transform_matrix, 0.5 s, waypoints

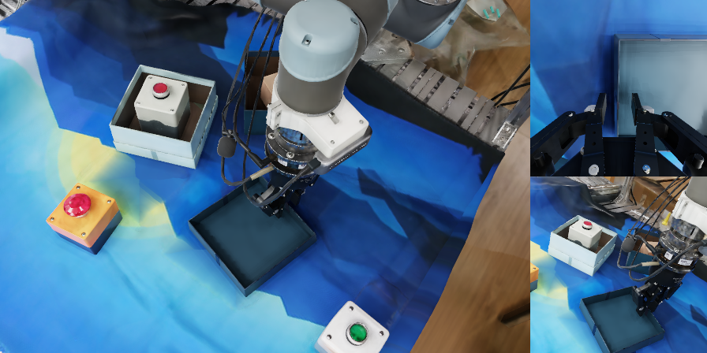R 459 153 29, 1 0 -100, 98 -22 1, 36. Camera 791 313 743, -43 -27 -86, -60 80 5
matrix: 0.216 0.976 0.006 0.459 0.976 -0.216 -0.003 0.153 -0.001 0.007 -1.000 0.029; gripper: 0.036

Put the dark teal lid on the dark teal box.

matrix: 0.217 0.976 -0.004 0.459 0.976 -0.217 0.003 0.153 0.002 -0.004 -1.000 0.029; gripper: 0.000
